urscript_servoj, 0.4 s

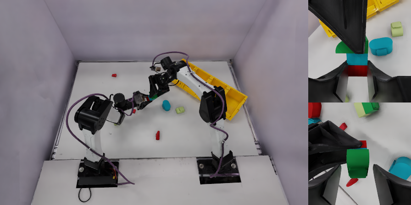R joints 29 128 117 -56 -32 9, 377 14 124, 3 62 -79, 46 -71 -54, 54. L joints -21 114 37 75 47 18, 370 43 94, 38 -92 -3, -89 -36 -29, 31. Camera -159 38 931, 51 -2 -86, -2 -100 1
servoj([0.5042, 2.2372, 2.0385, -0.9813, -0.5557, 0.1523]) # right
rq_move(109) # right
servoj([-0.3705, 1.9889, 0.6516, 1.3038, 0.8188, 0.3124]) # left
rq_move(171) # left

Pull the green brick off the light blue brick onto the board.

servoj([0.5046, 2.2375, 2.0308, -0.9754, -0.5510, 0.1563]) # right
rq_move(120) # right
rq_move(255) # left
